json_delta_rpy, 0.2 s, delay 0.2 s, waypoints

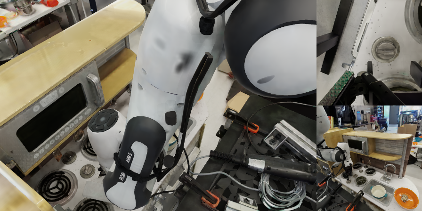R 506 207 121, -6 -2 -100, 90 42 -7, 60. Camera 236 403 867, 41 -53 -74, -79 -61 0

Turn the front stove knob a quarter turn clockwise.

{"arm": {"position": {"x": -9.6, "y": -47.9, "z": 73.6}, "rotation": {"roll": -0.2, "pitch": 0.7, "yaw": -0.1}, "grip": 0.68}}
